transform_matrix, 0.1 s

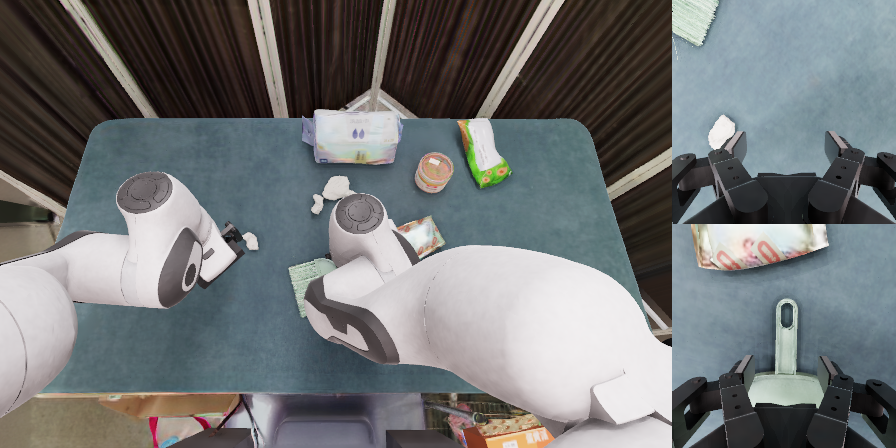R 430 -65 40, 0 -1 -100, -95 -32 0, 56. L 435 216 87, 0 0 -100, -72 69 0, 71. Camera 221 -28 833, 38 0 -93, 1 -100 1
right matrix: 0.316 -0.949 0.003 0.430 -0.949 -0.316 -0.005 -0.065 0.006 -0.001 -1.000 0.040; gripper: 0.056
left matrix: -0.690 -0.724 0.002 0.435 -0.724 0.690 -0.003 0.216 0.001 -0.003 -1.000 0.087; gripper: 0.071

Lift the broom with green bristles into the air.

right matrix: 0.314 -0.949 0.000 0.430 -0.949 -0.314 -0.006 -0.065 0.006 0.002 -1.000 0.022
left matrix: -0.690 -0.724 0.003 0.435 -0.724 0.690 -0.003 0.216 0.000 -0.004 -1.000 0.087
